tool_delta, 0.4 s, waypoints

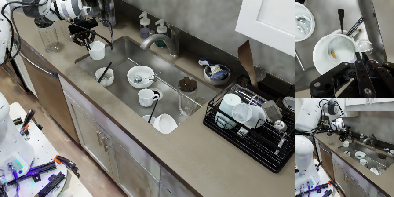R -325 790 1148, 14 99 -4, -91 11 -41, 6. Camera 887, -1 72 70, 100 1 0

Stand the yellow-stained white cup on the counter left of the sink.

R390534476504498477494
